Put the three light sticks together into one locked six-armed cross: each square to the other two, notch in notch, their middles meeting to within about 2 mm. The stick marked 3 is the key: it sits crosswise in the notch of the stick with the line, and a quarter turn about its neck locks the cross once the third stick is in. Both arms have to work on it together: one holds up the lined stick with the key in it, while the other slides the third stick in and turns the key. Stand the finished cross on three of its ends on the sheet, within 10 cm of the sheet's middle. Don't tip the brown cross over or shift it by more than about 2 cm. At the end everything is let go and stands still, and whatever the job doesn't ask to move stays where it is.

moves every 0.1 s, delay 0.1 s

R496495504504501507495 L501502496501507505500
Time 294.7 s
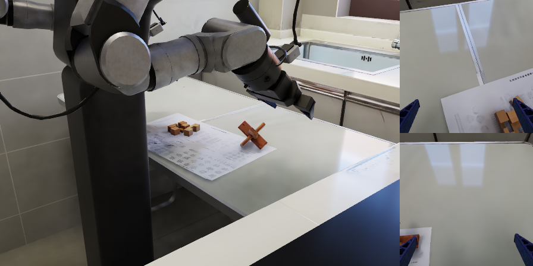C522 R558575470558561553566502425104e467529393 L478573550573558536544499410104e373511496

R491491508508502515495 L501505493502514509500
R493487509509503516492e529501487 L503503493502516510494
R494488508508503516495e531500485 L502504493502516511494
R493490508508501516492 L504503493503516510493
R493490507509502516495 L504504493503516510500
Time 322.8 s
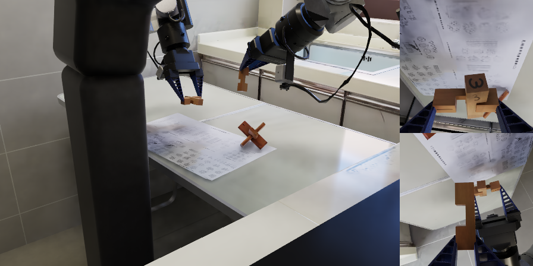C522 R529558503449568553416473453019e551487405 L496584523524586454577512563065e414532543

L515482502496503500490e517490523
L518476499493504501490e523486528
L516483502496503500490
R490497508501499500490 L515484500495503501490
R480494516 L518477498493505502490
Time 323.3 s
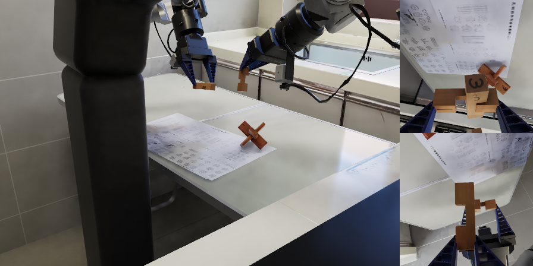C522 R529558504449568553416473453019e551487405 L504574523520581445580519557065e425528552

R483494513 L517481500496503500490e520484520
R486495510 L514486500496503500490e515482521
R486497511500500501490 L512487500495504502490
R484495512 L516484500495503501490
R491498508 L510489500496502501490
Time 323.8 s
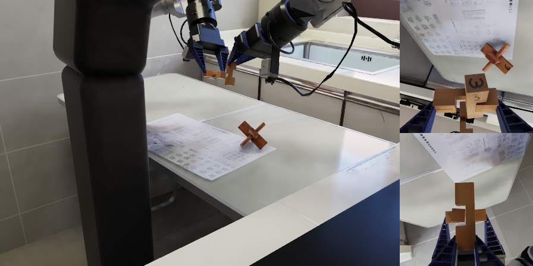C522 R521556510447567553417472452019e552487409 L512565522515576436583525549065e436522559

R492497507 L504495500e504489510
R491498507 Le498489512
R491497507501499500490 L499502501
R493498505
R495499504
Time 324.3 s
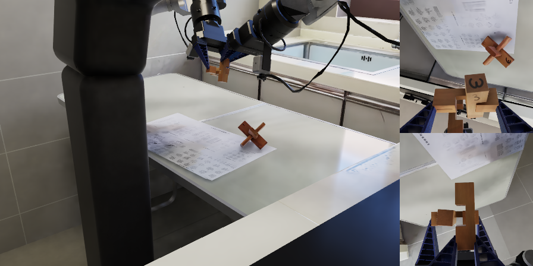C522 R517555514447566553417472451019e553487412 L513563522513574434584527547065e439518562

R495499504
R495499504 Le498493507
R495498503 Le497492508
R496499503
R498499502e499504500
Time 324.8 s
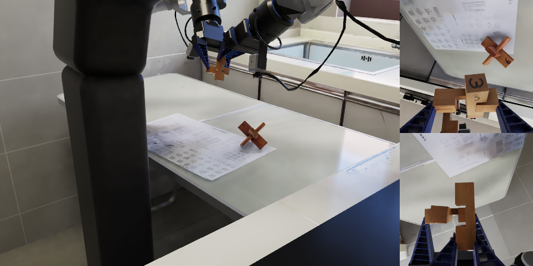C522 R515554516447566553417472451019e553487413 L513563522513574434584527547065e438517564

hold
hold
hold
hold
hold
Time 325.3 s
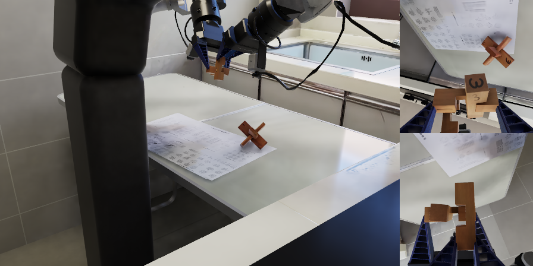C522 R514554516447566553417473451019e553488414 L513563522513574434584527547065e438516564

hold
R499502504
R499504508
R501504508499501499490
R502504506
R501503506
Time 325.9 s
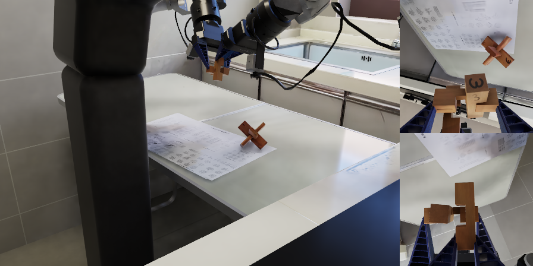C522 R514555518447567553417472452019e553489416 L513563522513574434584527547065e438516564

R502503505
R503503504
R504502503
R504502503
R503501502
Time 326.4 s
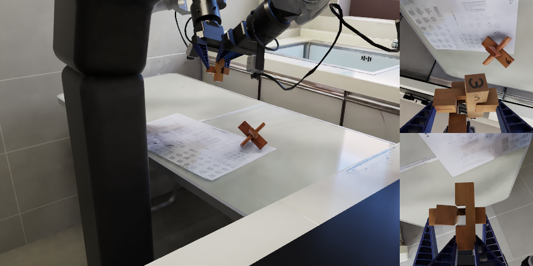C522 R514556520448567553417473452019e553490418 L513563522513574434584527547065e438516564

R502500501
hold
hold
R502500501
R502499501
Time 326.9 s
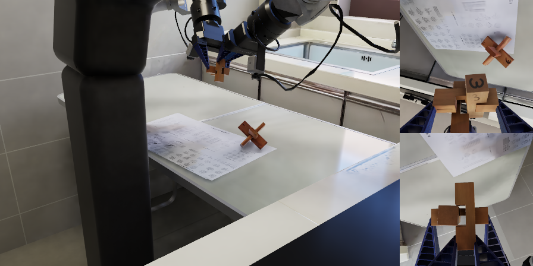C522 R515556521448567553417473452019e553490418 L513563522514574434584527548065e438516564

R502499501
hold
hold
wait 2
R498501499
R497502499
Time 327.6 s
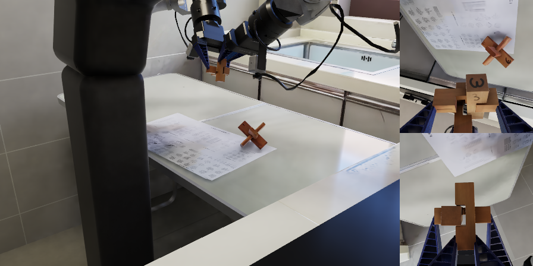C522 R516556521448567553417473452019e553490418 L513563522514574434584527548065e438516564

R498501499
R499502498
R500502499
R500502499
hold
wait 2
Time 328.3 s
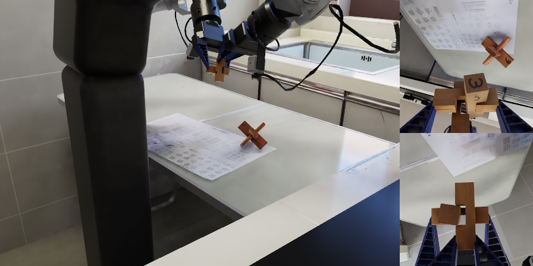C522 R515556521448567553417473452019e553490418 L513563522514574434584527548065e438516564

R502501500
R503501501
R504501503
R503501504
R502501503
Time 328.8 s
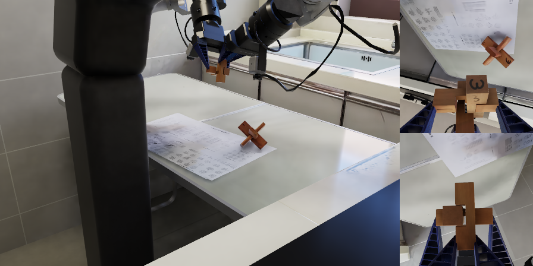C522 R516557521448567553417473452019e553490419 L513563522513574434584527547065e438516564

hold
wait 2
R499499501
R498499502501501500490
R498500503
R498501502
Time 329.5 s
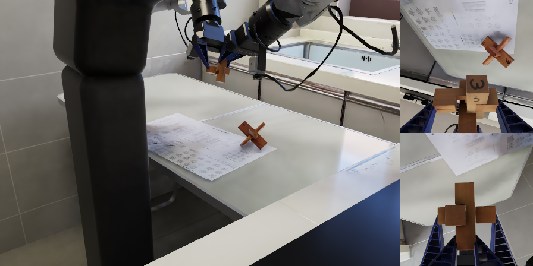C522 R516557522448567553416473452019e553491419 L513563522513574434584527547065e438516564

R498500501
R498499500
R498499500
R498498501
R499499501
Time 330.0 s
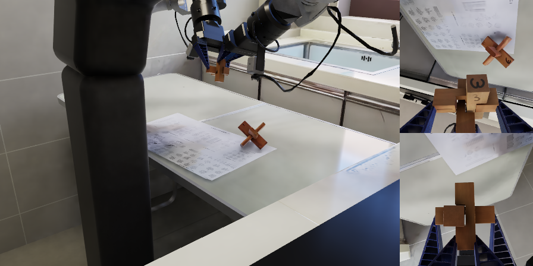C522 R515557523448567554416473453019e553491420 L513563522513574434584527547065e438516564

R498500502
R499500502
hold
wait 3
R498500502
R497501503
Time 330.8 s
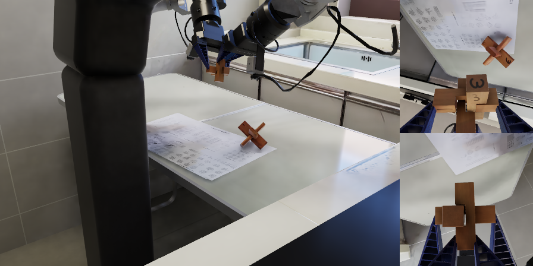C522 R515557523448567554416473453019e553491420 L513563522513574434584527547065e438516564

R497501504
R498501504
R497501504
R497501504
R497501504
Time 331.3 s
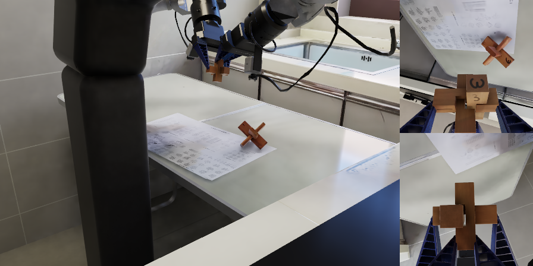C522 R514557525448567554416473453019e552491422 L513563522513574434584527547065e438516564

R497501505
R498501503
hold
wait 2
R499500501500500499522
R499500501500500499522
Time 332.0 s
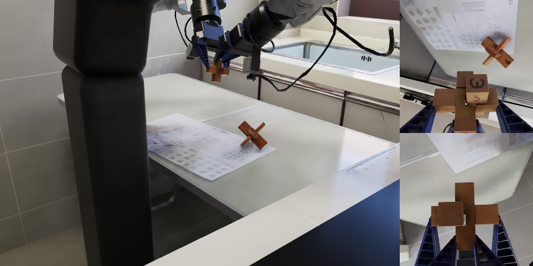C522 R513558526449567554416473453020e552492423 L513563522513574434584527548065e438516564

R499500500500499500517
hold
hold
hold
hold
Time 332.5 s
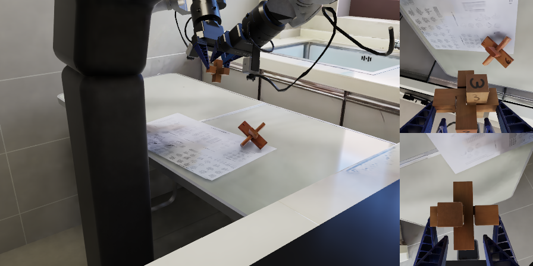C522 R513558527448567553416473452039e552493422 L513563522514574434584527548065e438516564

R503500496506502504500
R507500493512504507500
R510505491513506509500
R509504493514506510500
R506506493513506509500
R506507494511505508500
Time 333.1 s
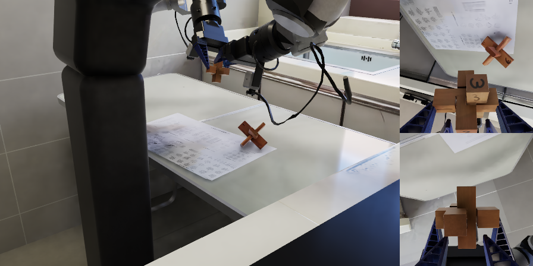C522 R515558524445547569417474451039e545505412 L513563522514574434584527548065e438516564

R504505496508504507500
R504505497507503505500
R502505497507502504500
R503506498506503505500
R503506498506503505500
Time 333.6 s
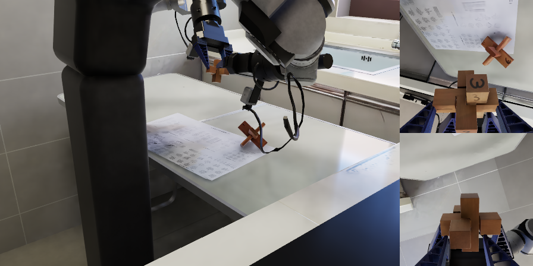C522 R517561522445530578417473451039e536516409 L513563522514574434584527548065e438516564

R502504498505502503500
R502502499
hold
hold
hold
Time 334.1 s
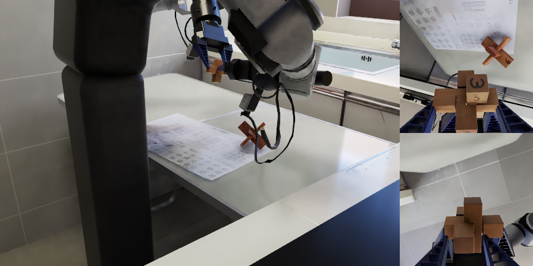C522 R517562521446524581417473452039e532520409 L513563522513574434584527548065e438516564

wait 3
R501500500500500500492
R501501500501500500492
R501501500501500499464
R501500500500500500468
R501500499500500500483
R501501499500500500483
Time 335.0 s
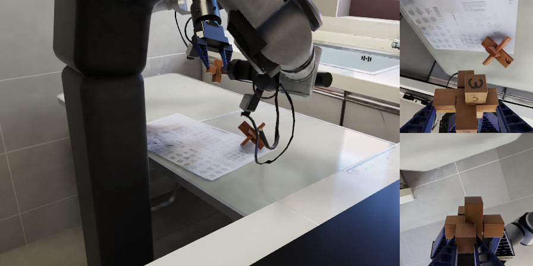C522 R517562521446523581417473451018e532520410 L513563522513574434584527548065e438516564

R500501499500500500483
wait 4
R500500500496502506490 L500500501502499497490
R499500500491503513490 L500500501504498494490
R497500499487505518490 L499500500506497492490
R497500498486506521490 L499500500507497490490
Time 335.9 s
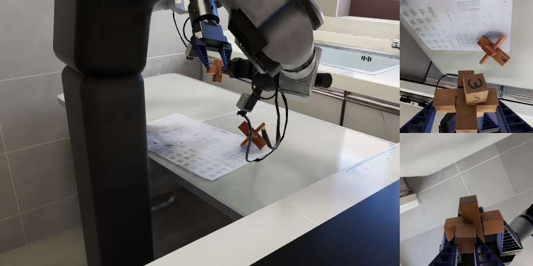C522 R518562521446523581419458458018e533519409 L514563522519576437584520550065e434517564

R496500498485506522490 L499500500507497489490
R496500498484506523490 L498500500507497490490
R496499498485506522490 L499499500508497490490
R496500498485506523490 L499500500508497489490
R496500498485505522490 L499500500507497489490
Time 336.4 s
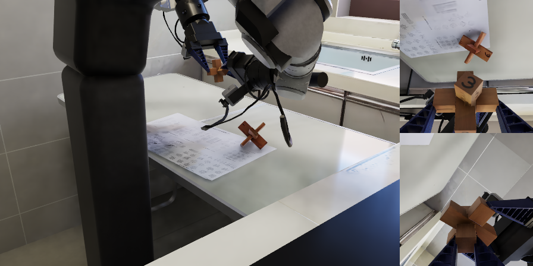C522 R517562520446523581442420484018e535516406 L514563522537578449583497556065e423519563

R496500498485505521490 L498500500506497490490
R496499499489504516490e502496496 L499500500505497492490
R496499499492503512490e500499497 L498500500504498495490
R498499499496502507490 L499500501502499497490
hold
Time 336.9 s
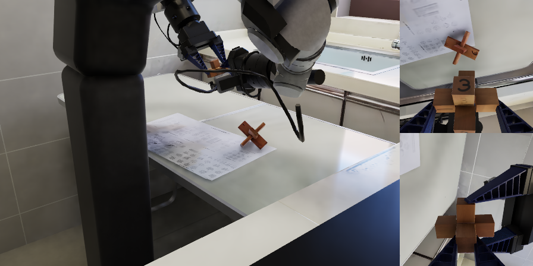C522 R515561520446523581469405506018e537514404 L514563522550576458579481559065e413521560

hold
hold
hold
R500500500499500500518
R500501500499500500518
R500500500500500499515
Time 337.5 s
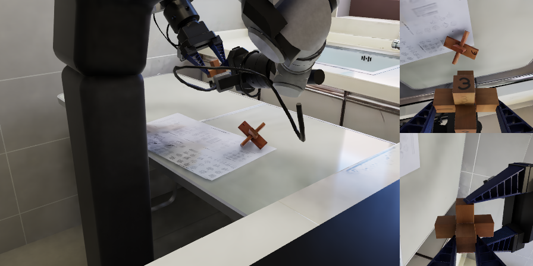C522 R515561520446523581470405507027e537513404 L513563522550576458578480559065e412521559

hold
hold
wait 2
R508497489
R515494478
R520490472 L498504498505505498490
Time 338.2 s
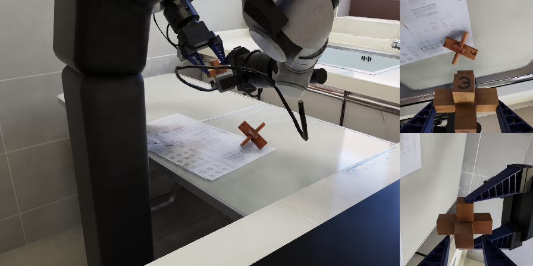C522 R517561517446524581469405507035e537512402 L513563523550576459578480559065e412521559

R518486473 L497509497509510495490
R513489481 L497507496507509496490
R513489481 L496508497507508496490
R515487476 L496509498509511494490
R514490481 L496507497506508496490
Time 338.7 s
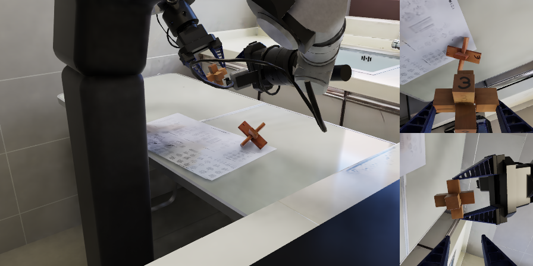C522 R525555504446524581469405507035e538506393 L512566522551577461584466542065e412520560

R513490482 L496508498506508496490
R516487477 L495510497509511495490
R514490481 L496509497507508497490
R506496492 L496509496507509496490
R501498499 L496511497510512493490
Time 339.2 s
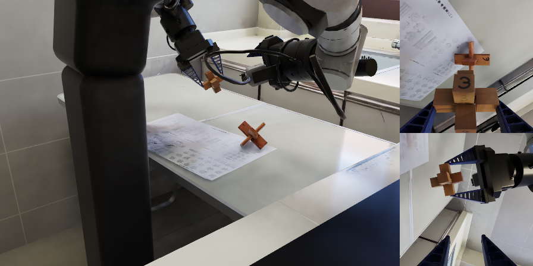C522 R532551495446524581469405508035e538500388 L510571520551578463586455523065e410520560

Re497505500 L494513496511513493490
Re497505500 L494514496511514494490
L494514496511514494490
L495515497511513493490
L494515496511513493490
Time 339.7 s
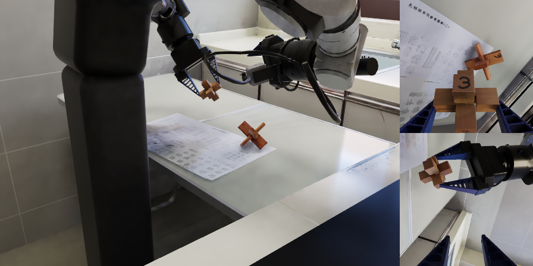C522 R532550495446524581469405507035e538501387 L508577519553578467581442491065e408519560

L493517496511513494490
L494517496511513494490
L493518497511513494490
L493519497511514494490
L493520497511514494490e496504494
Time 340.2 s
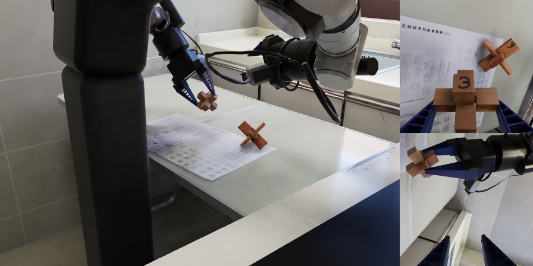C522 R532550495446523581469405507035e538501387 L506585517555578470566437459064e406519559

L494522497511513494490e496505493
L494522496510512494490
L496515497506507497490
L497513499503504498490
L499513499503504498490
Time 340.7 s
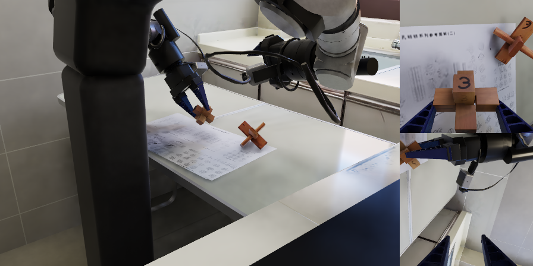C522 R532550495446523581469405507035e537501387 L503594516557577471549440437064e405520557

L497515500503503499490
L499511499503503499490
L499509500502502499490
L499507499501502499490
L499506500502502499490
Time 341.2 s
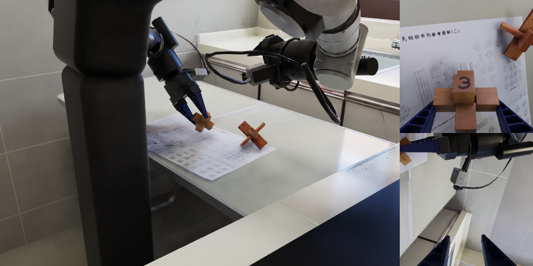C522 R532550495446523581469405507035e537501387 L502600515558577472544441432064e405521556

L500506500
L500506500501501499490
L499506500
L500504500
L500502500
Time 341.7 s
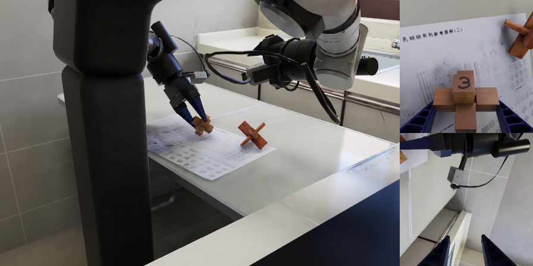C522 R532550495446523581469405507035e537501387 L502602515558576472542442430064e406522556

hold
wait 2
L500503500
L500505500
L500504500
L501503500
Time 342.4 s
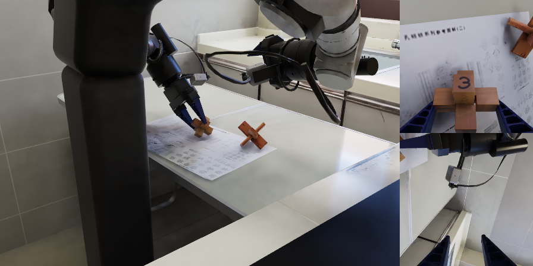C522 R532550495446523581469405507035e537501387 L502604515558576472542442430064e406522555

L501504499
L501503499
hold
hold
hold
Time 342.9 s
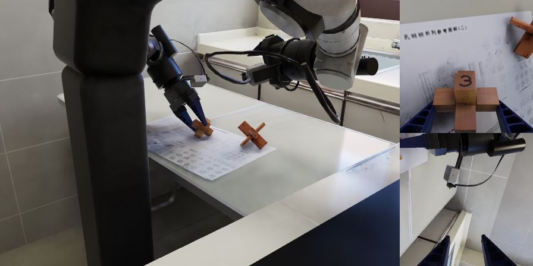C522 R532550495446523581469405507035e537501387 L502605515558576472542442430064e406522555

L500500500501501500514
L500500500501501500505
hold
hold
hold
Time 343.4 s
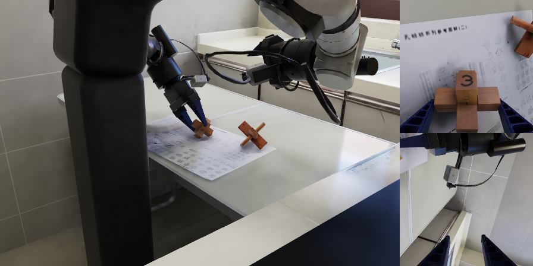C522 R532550495446523581469405507035e537501387 L502605515558577472542443429069e406522555

hold
hold
L500500500500500500507
L500500500500500500507
L500500500500500500505
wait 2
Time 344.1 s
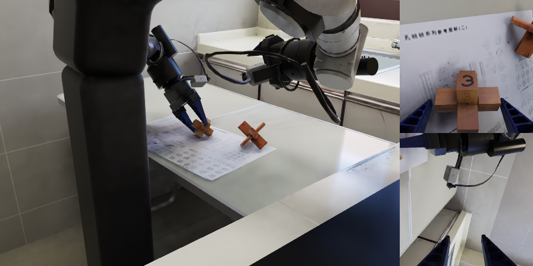C522 R532550495446523581469405507035e537501387 L502605515558577472542443429076e406522555

hold
L497496501
L494492503
L488485507500499500507
L483480508499499500507
L480463509
L479448509
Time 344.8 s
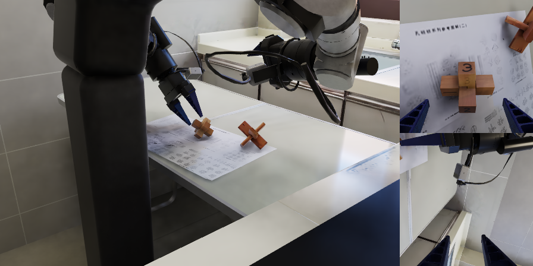C522 R532550495446523581469405507035e537501387 L497597518558577472542443429083e401517558

L489464504
L496489499
L498500500
hold
hold
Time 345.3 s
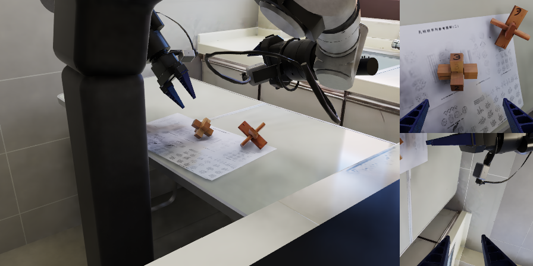C522 R532550495446523581469405507035e537501387 L493586520558576472541442429083e396509563

hold
hold
hold
hold
hold
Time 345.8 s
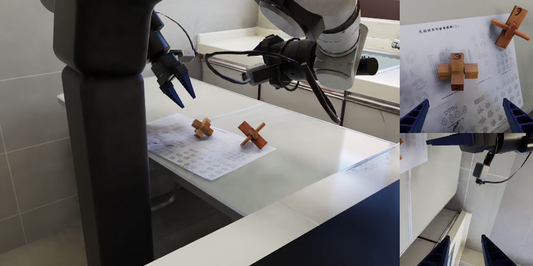C522 R532550495446523581469405507035e537501387 L493586520558576472542442430083e396509563

hold
hold
hold
hold
hold
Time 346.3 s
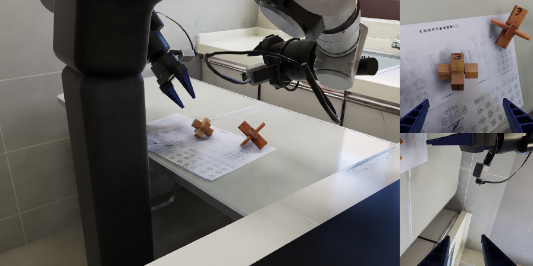C522 R532550495446523581469405507035e537501387 L493586520558576472542442430083e396509563

done
